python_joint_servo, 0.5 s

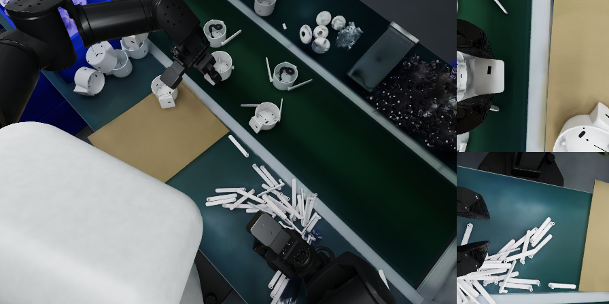R joints -80 -79 99 -156 -43 60 27, 216 -163 197, 0 34 -94, 100 3 1, 31. L joints -62 47 -72 -68 -73 -55 -36, 521 305 75, 23 -2 -97, 4 100 -1, 51. Camera 181 -77 896, 20 17 -96, 66 -75 0
right.servo_j([-1.403, -1.375, 1.726, -2.717, -0.743, 1.039, 0.473])
right.gripper.move(0.031)
left.servo_j([-1.079, 0.814, -1.265, -1.193, -1.266, -0.958, -0.621])
left.gripper.move(0.051)

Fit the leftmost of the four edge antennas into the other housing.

left.servo_j([-1.075, 0.720, -1.362, -1.133, -1.490, -0.927, -0.397])
left.gripper.move(0.033)
